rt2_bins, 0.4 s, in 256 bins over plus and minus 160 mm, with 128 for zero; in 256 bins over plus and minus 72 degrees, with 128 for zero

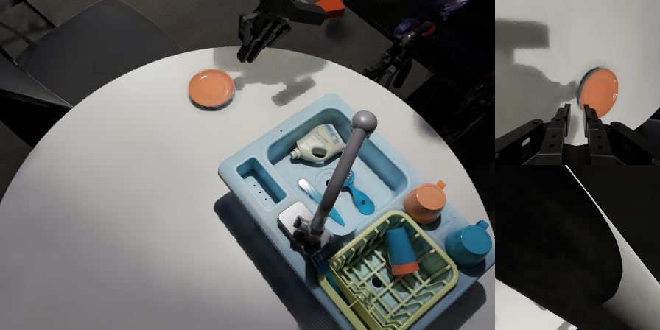R 517 -276 67, 55 -10 -83, 82 -14 56, 17. Camera 925 178 753, -30 -34 -89, -75 67 0

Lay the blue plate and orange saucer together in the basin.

0 146 124 107 128 128 128 204
